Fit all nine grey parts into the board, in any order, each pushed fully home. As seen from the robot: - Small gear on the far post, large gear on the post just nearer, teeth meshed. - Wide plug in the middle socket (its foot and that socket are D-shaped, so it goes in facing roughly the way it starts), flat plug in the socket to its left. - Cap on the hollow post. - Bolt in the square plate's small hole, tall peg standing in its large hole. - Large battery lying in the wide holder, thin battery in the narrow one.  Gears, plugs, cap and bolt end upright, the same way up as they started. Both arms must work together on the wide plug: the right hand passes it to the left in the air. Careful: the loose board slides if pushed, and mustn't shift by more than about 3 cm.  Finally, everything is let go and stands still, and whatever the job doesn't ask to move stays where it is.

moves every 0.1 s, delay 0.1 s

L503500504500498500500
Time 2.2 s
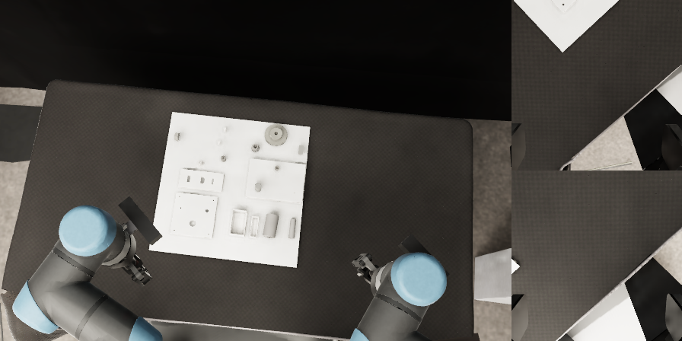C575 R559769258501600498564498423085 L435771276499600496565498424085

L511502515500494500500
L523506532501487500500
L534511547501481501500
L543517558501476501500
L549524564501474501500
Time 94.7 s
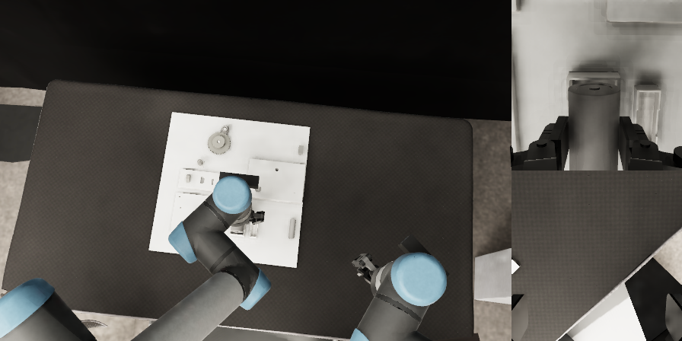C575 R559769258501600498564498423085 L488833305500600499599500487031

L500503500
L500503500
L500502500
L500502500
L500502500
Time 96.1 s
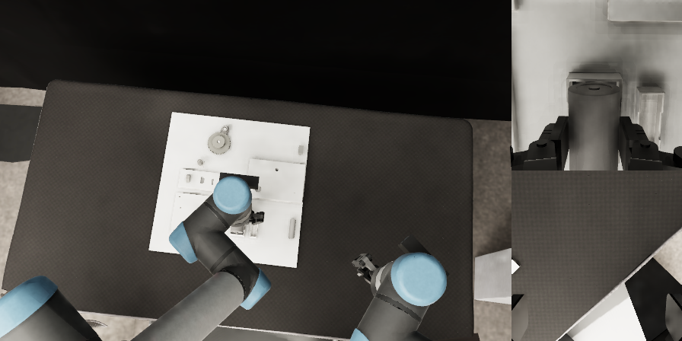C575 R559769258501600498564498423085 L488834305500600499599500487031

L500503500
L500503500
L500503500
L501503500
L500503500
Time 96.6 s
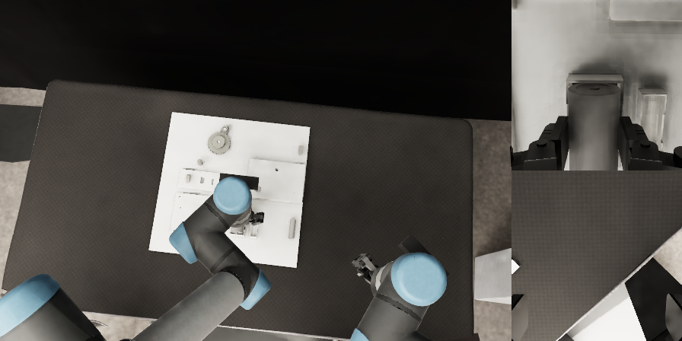C575 R559769258501600498564498423085 L488836305500600499599500487031

L500502500
L500502500
L500502500
L500503500
L500503499
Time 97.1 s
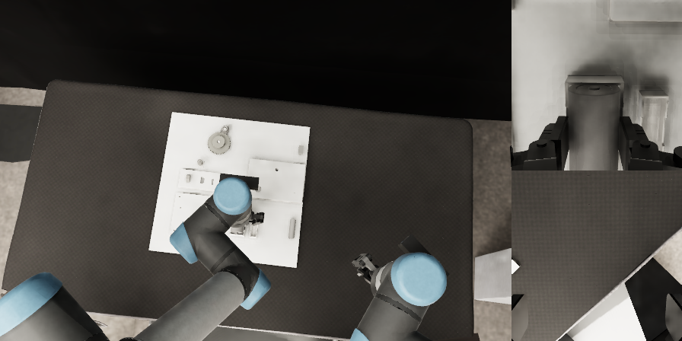C575 R559769258501600498564498423085 L488837305500600499599500487031

L500503499
hold
hold
hold
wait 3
L501500500500500500514
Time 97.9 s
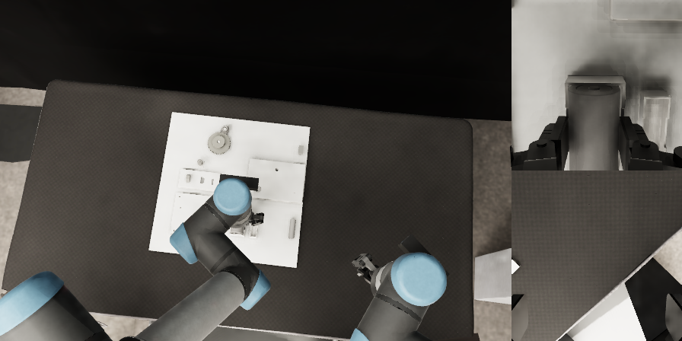C575 R559769258501600498564498423085 L487837304500600499599500487031

L501500500501500500508
L500500500501500500508
hold
hold
hold
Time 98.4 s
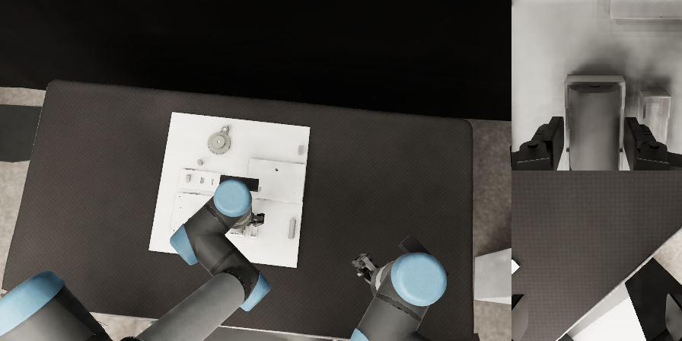C575 R559769258501600498564498423085 L487838304500600499599500487039

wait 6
L500494501
L500488501
L500483501
L500484500
L500487500500500500490
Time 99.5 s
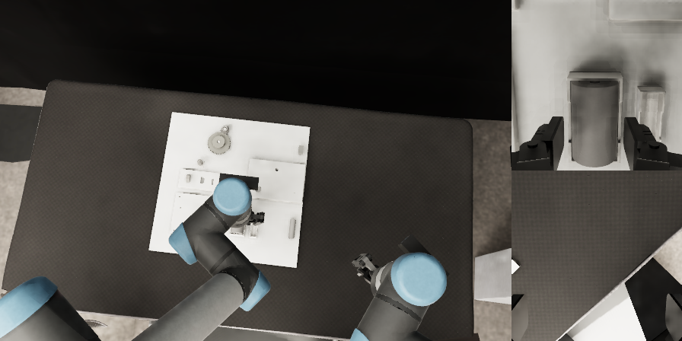C575 R559769258501600498564498423085 L487834304500600499599500487039

L500490501500500500490
L501494501500500500490
L501497501
hold
hold
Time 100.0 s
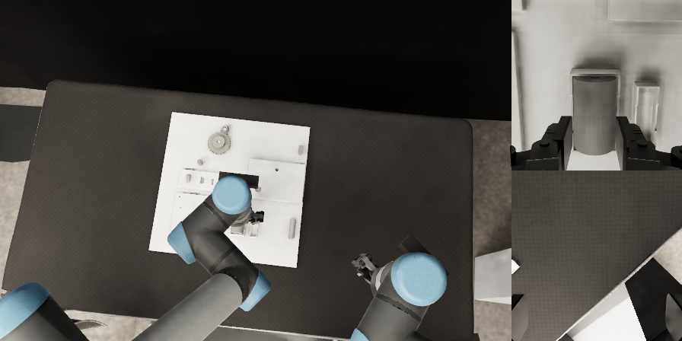C575 R559769258501600498564498423085 L487831304500600499599500487028

L536503500
L604512493
L631517484500501500500
L586514485
L526506493
L500502499
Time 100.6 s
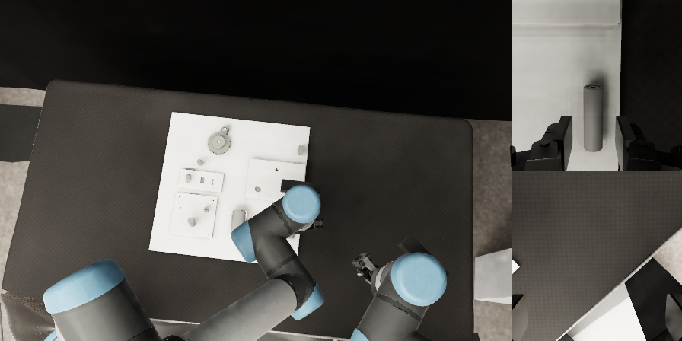C575 R559769258501600498564498423085 L523834300500600500599500486028

L499502499
L499502499
L499502499
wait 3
L500507499
L500519499
L500523499
L500516499
L500505499
